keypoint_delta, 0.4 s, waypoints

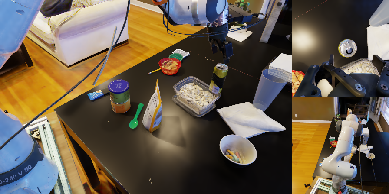R 308 428 727, 33 94 7, 24 -1 -97, 88. Camera 623, -1 67 75, 100 1 0

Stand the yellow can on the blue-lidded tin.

R528585510490502499494504500
